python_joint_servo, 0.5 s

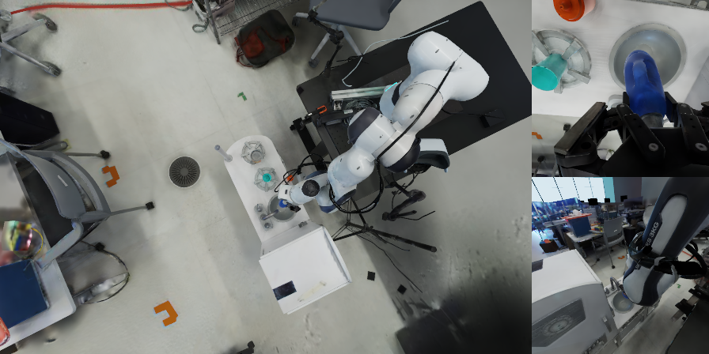R joints 24 71 -2 -99 22 186 -8, 599 203 144, 27 6 -96, -16 99 1, 44. Camera 683 155 1511, -3 -8 -100, -92 40 0
arm.servo_j([0.427, 1.232, -0.034, -1.721, 0.389, 3.243, -0.147])
arm.gripper.move(0.044)

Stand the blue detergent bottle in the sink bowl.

arm.servo_j([0.527, 1.402, -0.104, -1.536, 0.445, 3.219, -0.027])
arm.gripper.move(0.005)
